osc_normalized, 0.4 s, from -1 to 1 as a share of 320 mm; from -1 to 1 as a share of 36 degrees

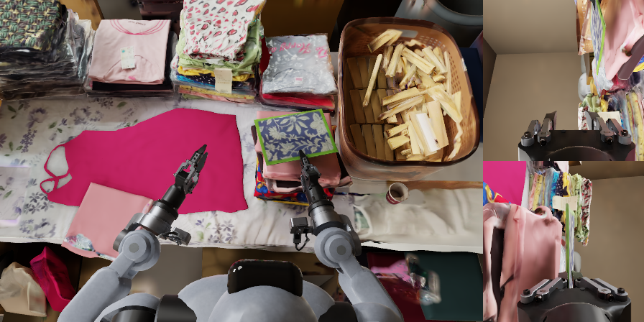R 487 -131 239, 96 22 -19, 19 4 98, 8. L 445 134 312, 89 -46 0, 0 0 -100, 45. Camera -14 29 1248, 42 1 -91, 3 -100 1

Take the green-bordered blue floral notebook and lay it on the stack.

[0.005, -0.014, -0.086, -0.056, 0.246, 0.007, 0.49, 0.000, 0.000, 0.000, 0.000, 0.000, 0.000, -0.03]
